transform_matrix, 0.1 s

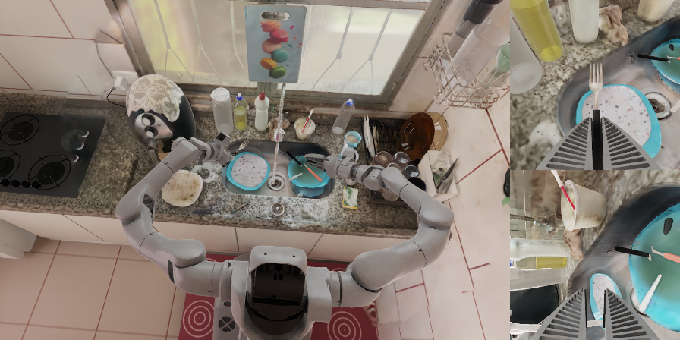R 621 -156 222, 49 71 -49, -28 -41 -87, 25. L 631 203 197, 46 -33 -82, -58 -81 0, 11. Camera -115 49 1420, 48 3 -88, 7 -100 1
right matrix: 0.823 -0.280 0.495 0.621 -0.568 -0.408 0.715 -0.156 0.002 -0.869 -0.495 0.222; gripper: 0.025
left matrix: 0.669 -0.580 0.465 0.631 -0.474 -0.814 -0.334 0.203 0.573 0.003 -0.820 0.197; gripper: 0.011

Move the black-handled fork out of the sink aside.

right matrix: 0.823 -0.281 0.494 0.621 -0.569 -0.407 0.715 -0.156 0.001 -0.869 -0.495 0.222; gripper: 0.026
left matrix: 0.743 -0.462 0.485 0.625 -0.382 -0.887 -0.261 0.240 0.550 0.009 -0.835 0.194; gripper: 0.005
